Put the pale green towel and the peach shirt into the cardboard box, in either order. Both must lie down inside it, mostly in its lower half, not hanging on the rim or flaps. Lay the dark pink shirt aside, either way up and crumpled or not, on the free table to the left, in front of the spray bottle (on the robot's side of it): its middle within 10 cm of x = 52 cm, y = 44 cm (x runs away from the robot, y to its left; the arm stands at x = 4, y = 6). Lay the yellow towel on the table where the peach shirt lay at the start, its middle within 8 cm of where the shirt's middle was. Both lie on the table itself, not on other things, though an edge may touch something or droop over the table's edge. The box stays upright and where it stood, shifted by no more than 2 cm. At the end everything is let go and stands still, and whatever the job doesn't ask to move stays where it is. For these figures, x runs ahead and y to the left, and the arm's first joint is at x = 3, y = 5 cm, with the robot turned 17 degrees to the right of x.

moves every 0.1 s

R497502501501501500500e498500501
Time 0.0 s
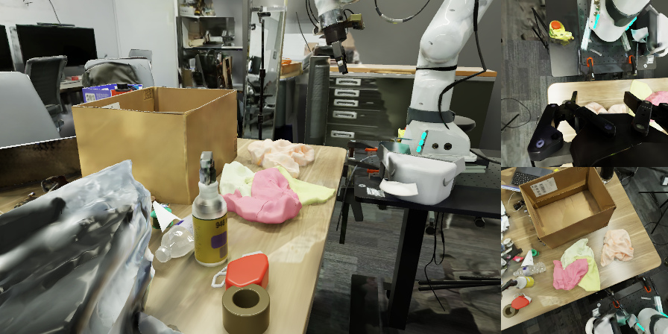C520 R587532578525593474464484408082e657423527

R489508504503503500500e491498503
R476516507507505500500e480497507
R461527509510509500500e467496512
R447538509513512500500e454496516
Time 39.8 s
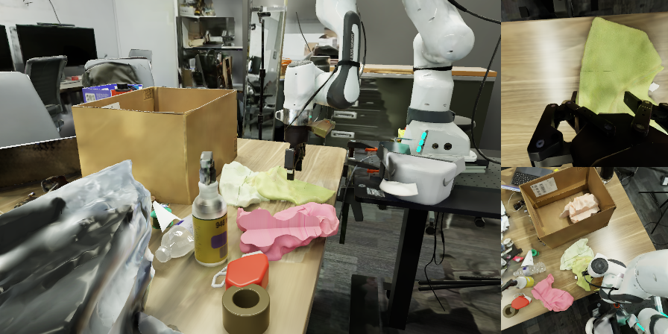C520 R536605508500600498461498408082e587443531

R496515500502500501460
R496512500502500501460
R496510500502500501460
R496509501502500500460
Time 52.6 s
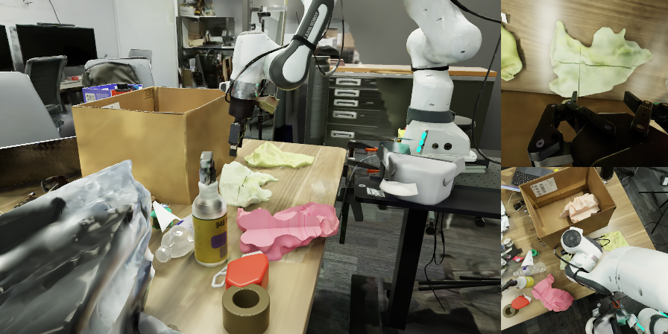C520 R489584505486599502484500401082e585444520

hold
hold
hold
hold
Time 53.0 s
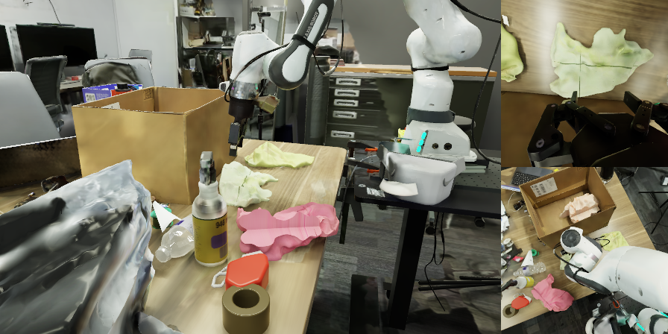C520 R490584506487599502483500401082e585444520

R497511501500501500500
R495522502500502500500
R492533502
R489539502500502500500
R489533501
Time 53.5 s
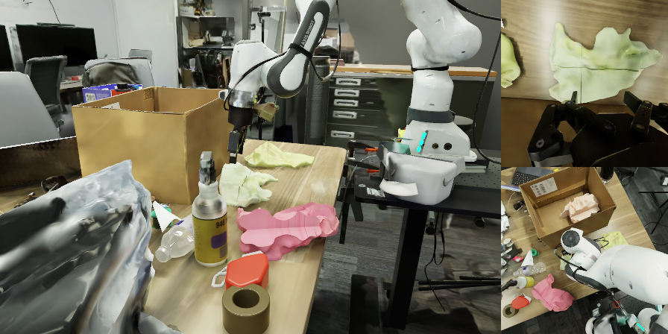C520 R490591507489599503481501402082e581448520

R488530500
R489525499
R490522499
R491517499
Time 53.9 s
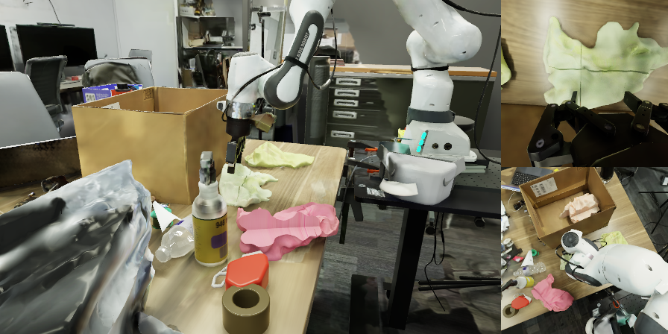C520 R488598507490599503480501402082e577453519

R492515500
R492513500
R493512500
R493512500
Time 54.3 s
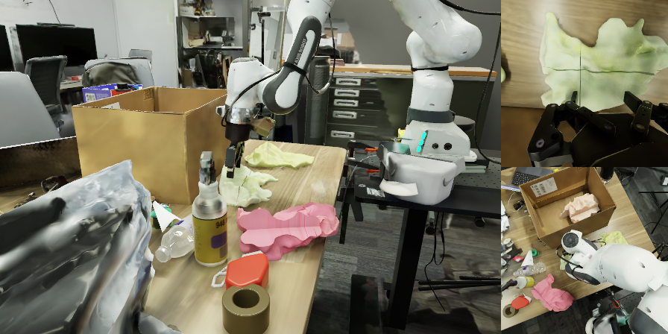C520 R488602507490599503480501402082e575456519

R493512500
R493512500
R494510500
R494507499499500503460
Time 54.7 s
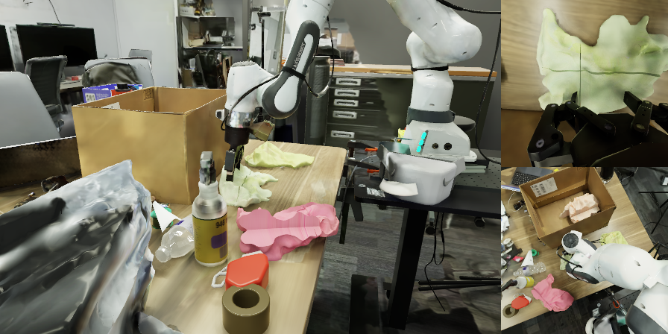C520 R487604507490599503480501402081e574458519

R494505499499500503460
R495503499499500503460
R495502500499500502460
R496502500499500502460
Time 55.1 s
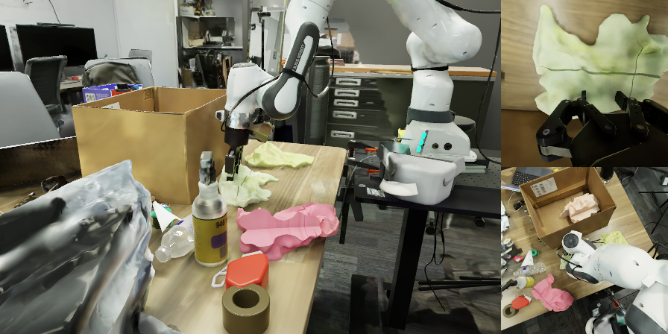C520 R487605507489599503481501402048e573459519

R497502500500500502460
R498501500500500501460
R499502500500500501461
R500501500500500500461
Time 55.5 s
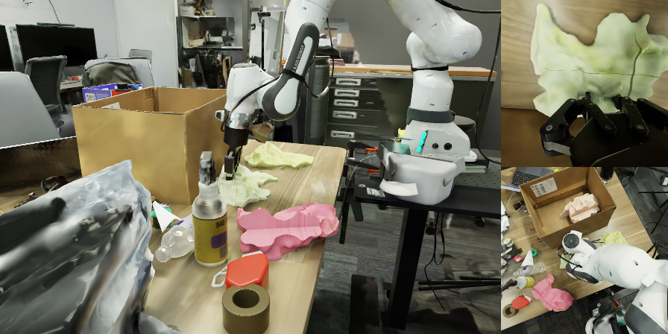C520 R486605507488599502480500402039e573459519

R501501500500500500461
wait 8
R505487499
R508472498
R514449497
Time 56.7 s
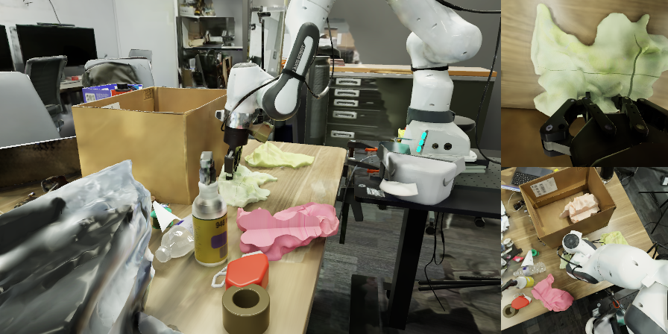C520 R486604506487599502481500402039e574457518

R520428496
R526412496500502499490
R525428497
R529427497499503498490
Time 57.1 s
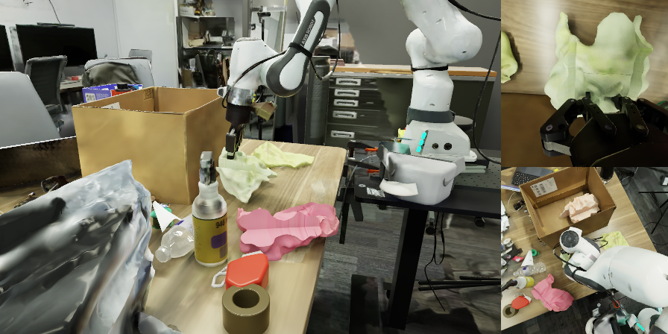C520 R487585506486599503480500402039e584446519

R531428498497510497490
R531424498494518497490
R531417498493523498490
R531414498492525499490
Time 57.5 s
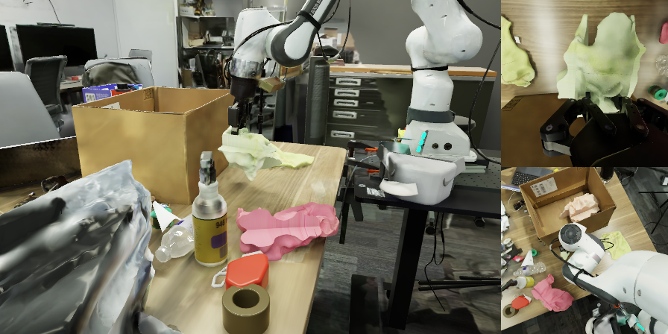C520 R492567506487599502464497407039e595436520

R528435497494518499490
R528437498494518499490
R528436498493520499490
R527430499492524500490
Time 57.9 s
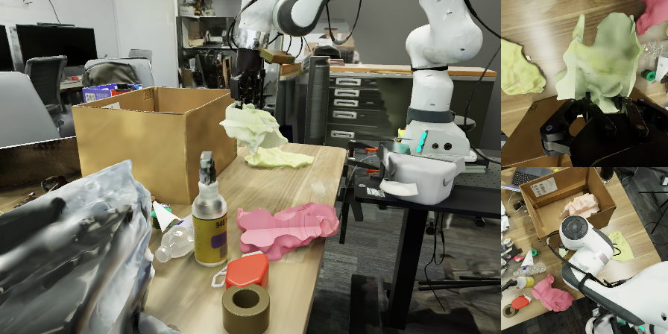C520 R495551506486599500448492415039e607429522

R527422499492525500490
R522421502492526501490
R516424503492526501490
R505430506493526502490
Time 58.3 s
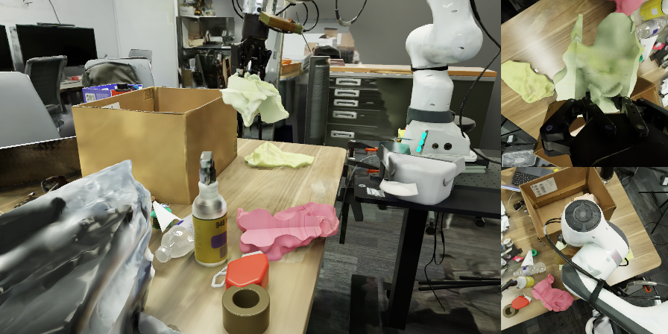C520 R498530507483598497429486432039e620424524

R494435508493526502490
R479441511493526502490
R468445514493526502490
R457449516494527502490
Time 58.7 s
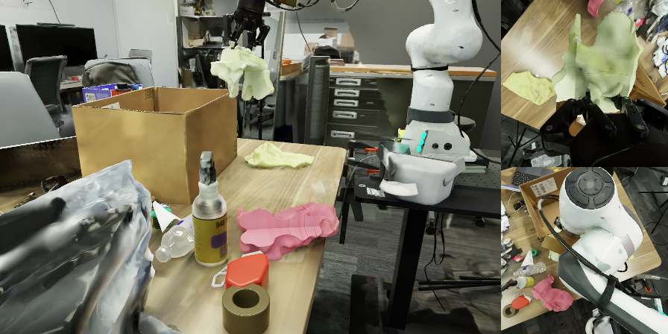C520 R492511510476597497413477457039e624423525

R449452517494527502490
R443455518495526503490
R439457519496526503490
R438457520497526503490
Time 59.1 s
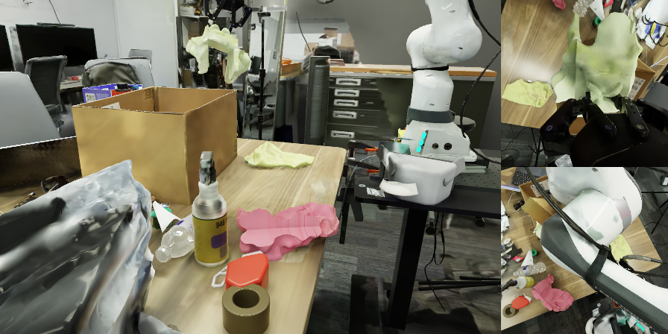C520 R477498515471596498406471483039e615426525

R437456521498526503490
R437454521498526503490
R437453521498526504490
R442457520499524504490
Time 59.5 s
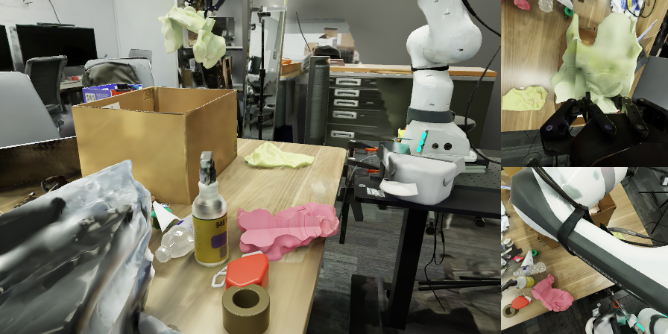C520 R460487521466594504407466509039e603431524

R447461518499522503490
R463472512500515502490
R476481506500509501490
R488487503501504500490
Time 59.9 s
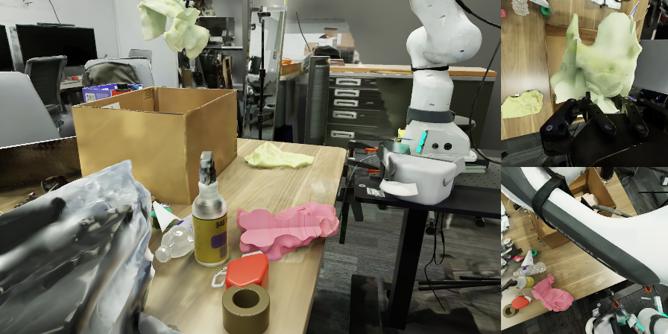C520 R449481524464593508410463523039e592438523

R496489502
R500488502
R502488503
R502490502
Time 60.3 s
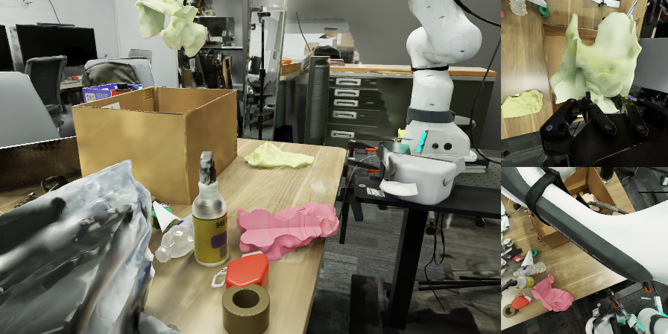C520 R448479524464593509410463524039e590440523

R501495502
hold
R500502501
R500503500
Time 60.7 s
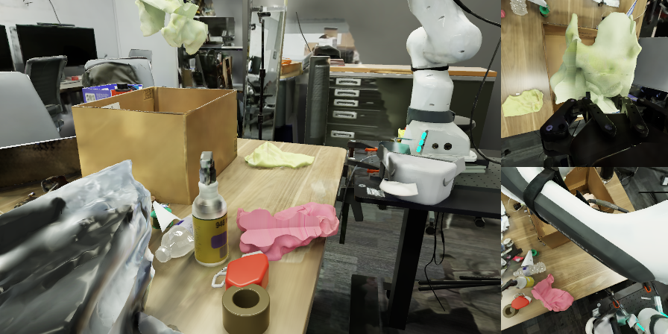C520 R448478524465593510410464524039e590440523

R500501500
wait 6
R497507500e497503501
R487526500500500498490e486512500
R474555499500499497490e471527500
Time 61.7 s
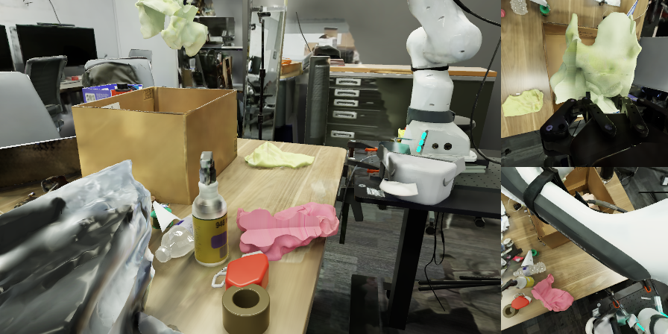C520 R448481524466594510410465524039e588442523

R459590499499499495490e454546500
R448622500499499494490e442566501
R456597500498499497490e452557502
R456611501497499497490e451569504
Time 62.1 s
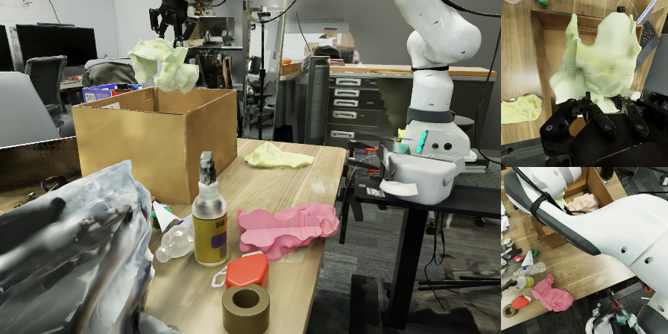C520 R438512525473596511407471523039e576455522

R461621501496499496490e454579506
R467638501495499495490e456592508
R474605501495499497490e467574507
R479608502495500498490e473577507
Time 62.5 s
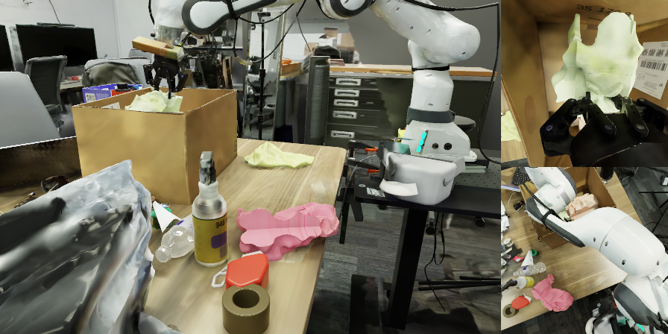C520 R432550526481598510405479524039e565475523

R486600502495500499490e480574507
R491591500494500499490e486568507
R493571500495500500490e490555506
R492541499495500501490e494538505
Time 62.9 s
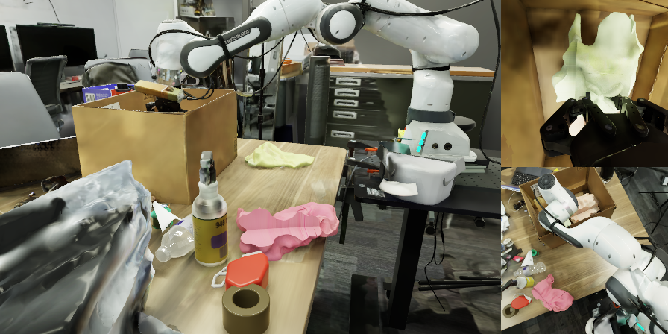C520 R432575528484598508405483525039e561491524

R491514497496500502490
R492499495496500502490
R496500496496500501490
R498501495496499500490
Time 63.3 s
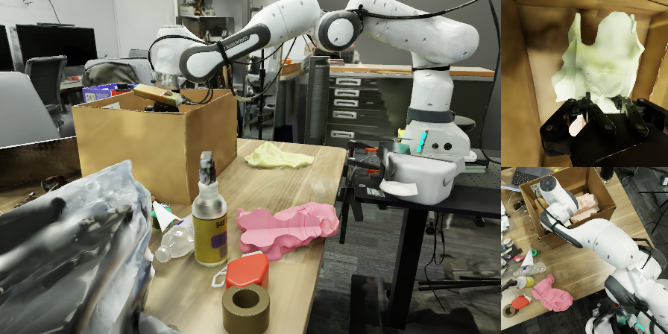C520 R430579528483598508405481525039e560495525

R499502495496499500490
R499501496497499500490
R500501497
hold
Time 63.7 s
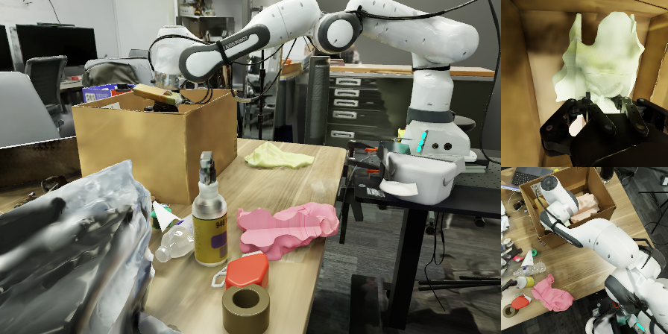C520 R430579527482598506405482525039e560496525

hold
hold
hold
R500500500500500500540
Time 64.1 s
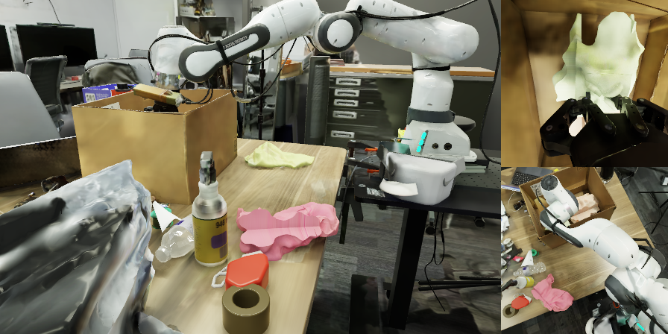C520 R430579527482598505405482525039e560496525

R501499500500500500540
R501498500500500500540
R501496501500500500536
R502481501500500500528
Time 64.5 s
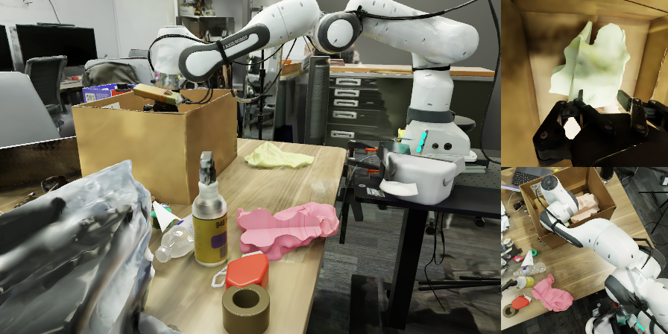C520 R430579527482598505405482525067e560495525

R504467501500500501519
R510445500500500501511
R518430500500500501500
R527421499500500501500
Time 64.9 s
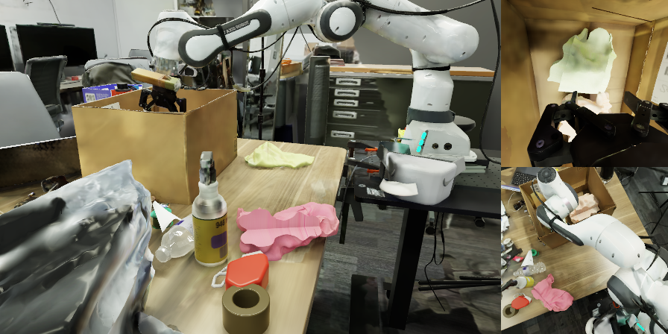C520 R429565526480598504405479525082e562486525

R534419499501500501500
R540422500
R543425500501500501500
R542436501
